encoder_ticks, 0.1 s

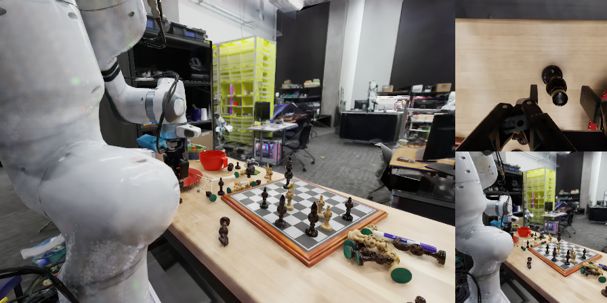R joints 20 -14 29 -150 11 139 40, 277 320 74, -2 1 -100, 0 100 1, 46. Camera -32 -309 361, 63 73 -25, 75 -66 -1
2277,1888,2381,342,2170,3626,2506,46

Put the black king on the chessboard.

2271,1902,2389,346,2153,3635,2521,47
